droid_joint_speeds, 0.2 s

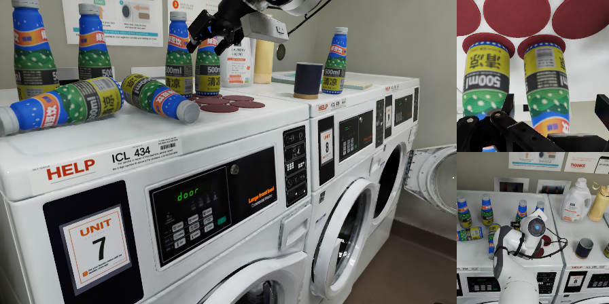R joints -7 8 -3 -101 19 154 -22, 759 -114 124, 72 3 -69, 2 100 6, 83. Camera 202 432 145, 61 -72 -33, -75 -66 5

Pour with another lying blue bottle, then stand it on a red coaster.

[0.13, -0.12, 0.02, -0.13, -0.31, -0.06, 0.38, 0.02]
